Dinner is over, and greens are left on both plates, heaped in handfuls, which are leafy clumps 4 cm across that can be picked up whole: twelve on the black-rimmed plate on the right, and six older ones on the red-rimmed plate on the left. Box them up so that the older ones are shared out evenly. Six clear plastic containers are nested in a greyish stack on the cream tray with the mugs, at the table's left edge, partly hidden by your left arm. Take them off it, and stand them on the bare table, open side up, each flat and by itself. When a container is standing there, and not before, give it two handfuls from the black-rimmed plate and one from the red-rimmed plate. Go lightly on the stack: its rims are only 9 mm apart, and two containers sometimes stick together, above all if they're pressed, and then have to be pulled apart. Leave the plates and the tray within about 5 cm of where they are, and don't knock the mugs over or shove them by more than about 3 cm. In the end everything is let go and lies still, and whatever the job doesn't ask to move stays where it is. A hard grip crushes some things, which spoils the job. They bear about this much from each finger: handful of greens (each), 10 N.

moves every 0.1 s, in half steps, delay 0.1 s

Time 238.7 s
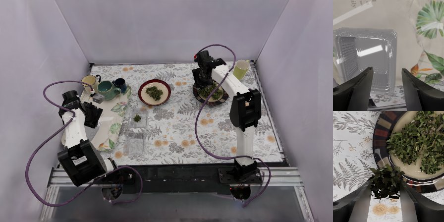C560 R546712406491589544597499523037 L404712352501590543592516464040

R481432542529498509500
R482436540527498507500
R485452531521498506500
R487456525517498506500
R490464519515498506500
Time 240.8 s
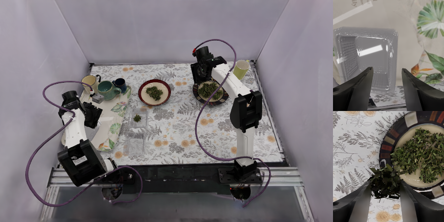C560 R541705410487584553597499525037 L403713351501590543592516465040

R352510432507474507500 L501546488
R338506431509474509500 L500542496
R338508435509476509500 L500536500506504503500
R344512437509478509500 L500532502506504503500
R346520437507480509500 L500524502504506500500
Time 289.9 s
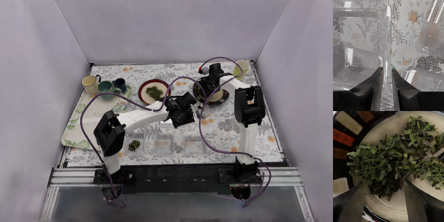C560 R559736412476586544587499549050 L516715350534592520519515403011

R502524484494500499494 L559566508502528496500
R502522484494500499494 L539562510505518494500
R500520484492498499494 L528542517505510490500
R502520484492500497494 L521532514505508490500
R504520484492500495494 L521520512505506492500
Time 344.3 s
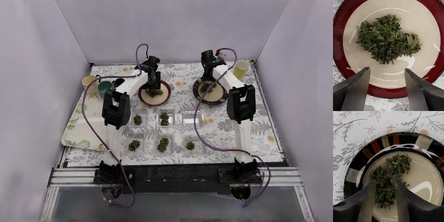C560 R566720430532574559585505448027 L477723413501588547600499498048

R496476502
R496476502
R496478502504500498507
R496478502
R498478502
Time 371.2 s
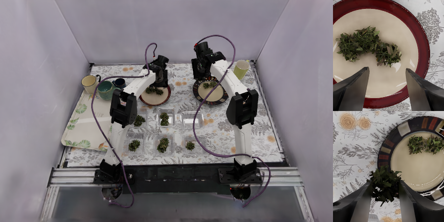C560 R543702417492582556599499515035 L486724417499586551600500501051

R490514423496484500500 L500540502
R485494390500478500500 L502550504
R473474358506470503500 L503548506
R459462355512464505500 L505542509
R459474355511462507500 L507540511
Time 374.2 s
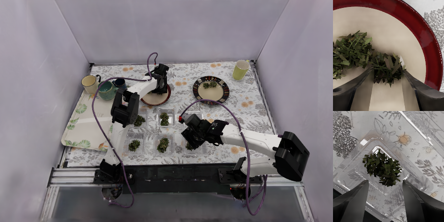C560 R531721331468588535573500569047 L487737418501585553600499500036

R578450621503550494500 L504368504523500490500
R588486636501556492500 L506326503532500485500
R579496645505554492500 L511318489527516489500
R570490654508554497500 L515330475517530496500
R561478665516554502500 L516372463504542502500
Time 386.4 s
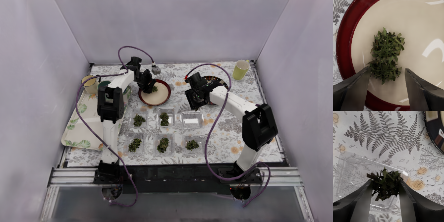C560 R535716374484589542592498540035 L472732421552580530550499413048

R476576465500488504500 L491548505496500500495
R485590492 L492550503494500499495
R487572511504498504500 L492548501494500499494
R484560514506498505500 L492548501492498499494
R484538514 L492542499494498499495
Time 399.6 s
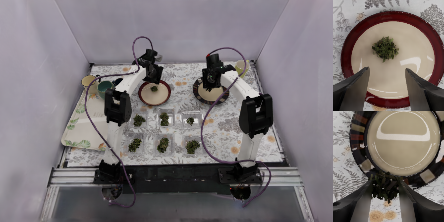C560 R557710406498583556600499504035 L479718422515585550595501469049

R500504504 L505506507500508496500
R500504504 L505492507504508496500
R500504504 L505488509504508496500
R500504504 L506490505502508496500
R500504504 L504490502502508496500
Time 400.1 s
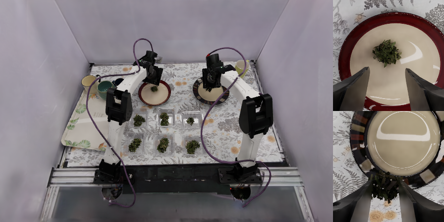C560 R557710406498583556600499504035 L478723424515586548595501469049

R500506504 L504490502502508496500
R500508502 L504490502502508496500
R500508502 L502492502
R502508500 L498492502
R500504500 L498494502
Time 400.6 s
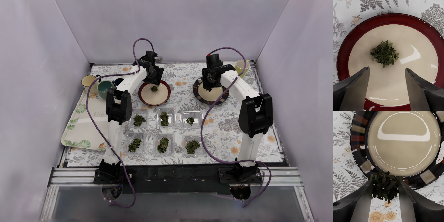C560 R557710406498583556600499504035 L479723424518586548594500466049

L498494502
L500494500
L500494500
L500494498
L500494498
L500494498
L500494500
L500494500
R493502487498496500500 L500508500
R485504472496490500500 L498522502
R465508434494478499500 L496540504
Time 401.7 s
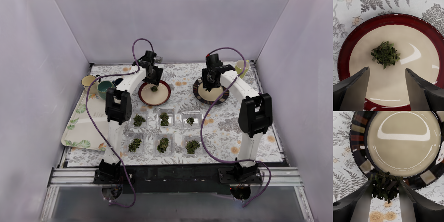C560 R557711406498583556600499504035 L478724424518586548594499465049

R447514396490466497500 L495550510
R432512362490456497500 L497546514
R422496359494450499500 L498542516
R424494361496450502500 L501540514
R428502366494450499500 L501544512
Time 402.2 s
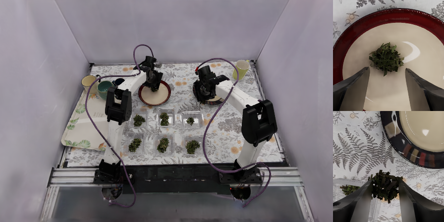C560 R545715385489587547597498526035 L478732424518586547594499466049

R447532390494460499500 L501546508
R463556414494470499500 L499546506
R485578450496484500500 L500540504
R494584479500492502500 L500534504
R498564502506498503500 L498530502496500502495
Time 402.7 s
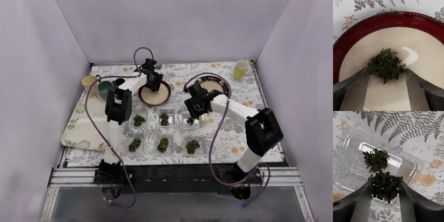C560 R536723366481590538589499546035 L478735424519585550594499466049

R495552508506498505500 L498530500496500502495
R495534506 L498530500496500502494
R498522504 L498530500496500502494
R500514500502498500514 L498530498494500501495
R502516496500498500512 L498528498494500501494
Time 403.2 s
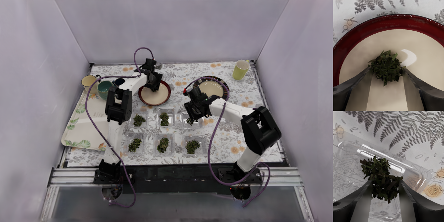C560 R535729368479589541589500546036 L478736425519584550594500466041

R505516492498498498509 L498520498496500502494
R505518490 L498512498496500502494
R507500491 L500512496496500502494
R505480492 L500510496496500502495
R504430496 L501510494496500502495
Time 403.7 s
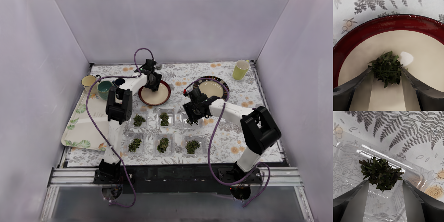C560 R535730367479589541589500547047 L478737425518585550594500466037

R504384496 L501508492496500502507
R545364495506512503500 L499506494
R592370486510524505500 L499506494
R646410467510536503500 L501504494
R679448463506544501500 L501502494
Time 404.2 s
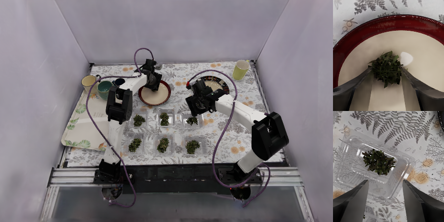C560 R540713368479586546590500543047 L478737426518585550594500466037

R682482457502546498500 L500488496500500500500
R671490458502544498500 L500472498502500500500
R644488465504536500504 L502438500510500497500
R622484471506530501500 L504406502517500496500
R583488477504520500500 L506364501525500493500
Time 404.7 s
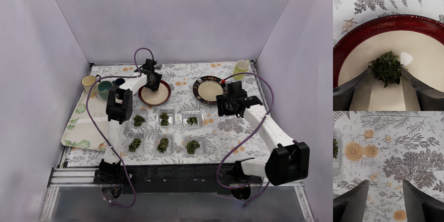C560 R574708363494583555599499512048 L478737426518585549594500466037

R554494480500512500500 L508324499533500489500
R526498483 L528320461525500493500
R514500483 L550334427515498496500
R508498485 L561382400500498500500
R506498485 L565432384488496503500
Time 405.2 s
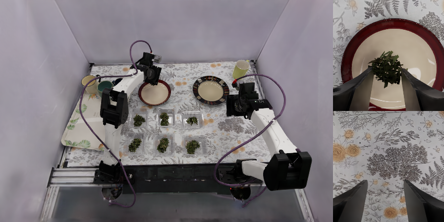C560 R582707362498582557600499505050 L479720424521579557594500466037

R507498487 L545464400485494504500
R507498487 L516474423487490505500
R505498488 L495466455496488504500
R503498490 L486454476502488500500
R501500494 L490446485506490499500
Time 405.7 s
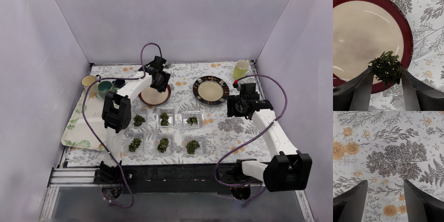C560 R583707360498583556600499505050 L490717409520585548593499462037

L493444487508492499500
L493444489510492497500
L495444491510492497500
L497446492510494497500
L500458496508496497500
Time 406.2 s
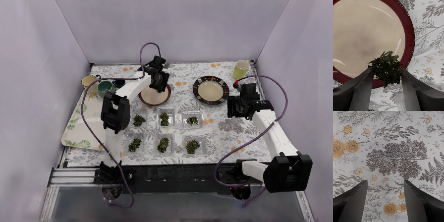C560 R583707360498583556600499505050 L489715407519585549594499465037

L500480496
hold
L500514498
L500514498
L500512500
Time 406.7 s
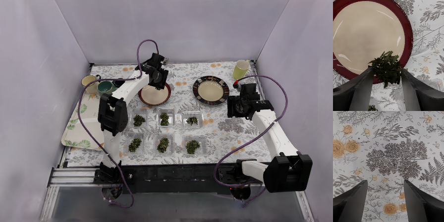C560 R583707360498583556600499505050 L488709407519583553595499467037

L502512500
L502512500
L502510500
L502510500
L502510500
L502510500
L513510489498504502500
L524512478498508502500
L560512450496516504500
L586510427496524504500
L610502409496530504500
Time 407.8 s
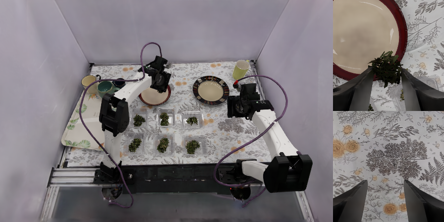C560 R583707360498583556600499505050 L493713403520585549593500463037

L620498396496532504500
L618492396496530504500
L614492395496528504500
L609494397494526503500
L611494403496526504500
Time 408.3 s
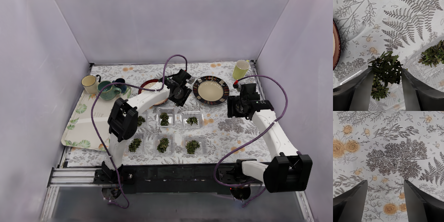C560 R583707360498583556600499505050 L518716381528588539581501441037

L599510422496520502500
L581528436496516502500
L546550467498508500500
L523564492
L509554511503496494500
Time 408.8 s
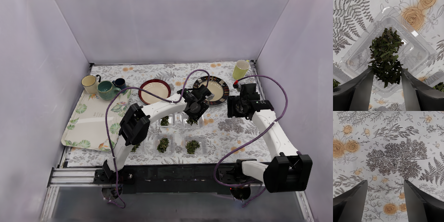C560 R583707360498583556600499505050 L534723364530591530570500429037

L508542515505496494500
L514516520505496492500
L514500520507496493500
L510496517505496492514
L508496515505496494512
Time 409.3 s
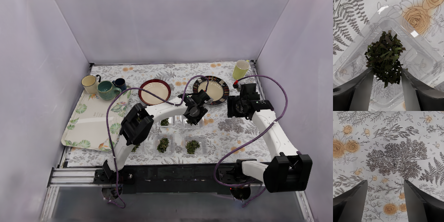C560 R583707360498583556600499505050 L534730363530591529570500429037

L505496513502496496509
L503498510
L503482510
L501466510
L497420510
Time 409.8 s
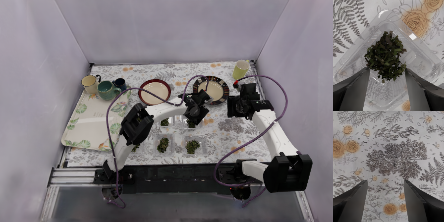C560 R583707360498583556600499505050 L535730364531590530571500429049

L491378507
L439380504504488498500
L384404494504478498500
L331436484504468500500
L318442489508464497500
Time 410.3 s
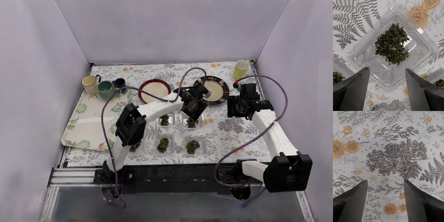C560 R583707360498583556600499505050 L528718364529590532574500433049

L331444496513464491500
L343454502515466490500
L345464502515468490500
L343468500515468492500
L343470500515468492500
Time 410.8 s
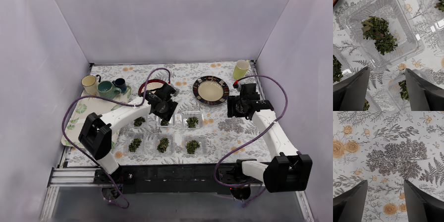C560 R583707360498583556600499505050 L492713361521589541588501452049

L343468498515470494500
L346472496515472494500
L348478492513476495500
L370482490510484497500
L393486489506490497500
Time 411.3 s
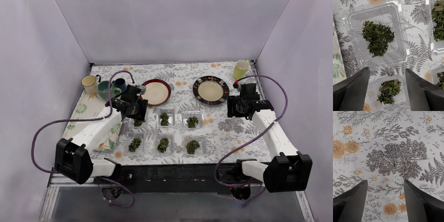C560 R583707360498583556600499505050 L462709361512585551597501477049

L433490489504500498500
L457494487502506498500
L485496488500510500500
L497496490500512498500
L503496490500510498500
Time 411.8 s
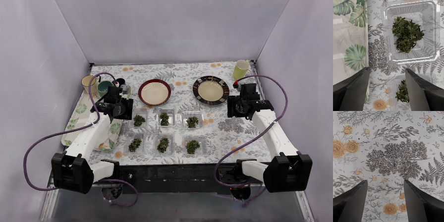C560 R583707360498583556600499505050 L446708360507583555599501487049

L505496490500510498500
L503496490500508498500
L503496490500508500500
L503496490500508500500
L501500492
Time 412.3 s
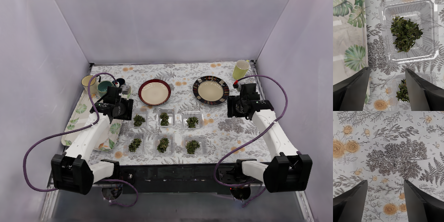C560 R583707360498583556600499505050 L446707360509583555599500484049

L501502494
L500504498
hold
hold
hold
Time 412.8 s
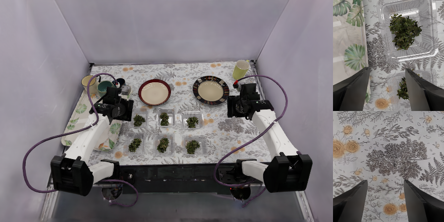C560 R583707360498583556600499505050 L446707359510583555598500482049

hold
hold
hold
hold
hold
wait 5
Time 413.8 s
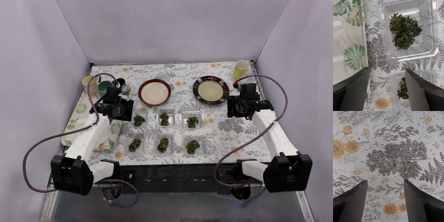C560 R583707360498583556600499505050 L446707359510583554598500482049

done
